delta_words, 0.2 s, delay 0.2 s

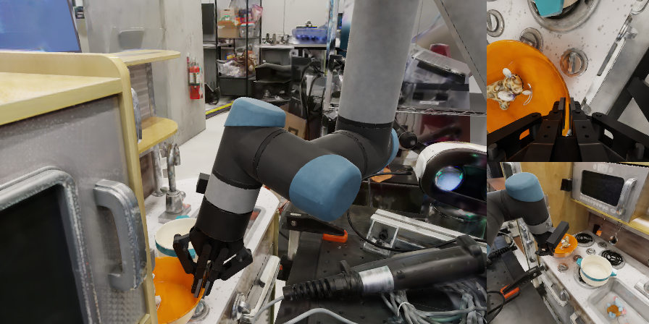R -66 385 463, -29 96 -3, 95 30 9, 4. Camera 483, 0 36 93, 100 0 0

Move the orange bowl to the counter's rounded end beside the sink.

R right 4 up 61 cw 5 tipleft 3 close 4
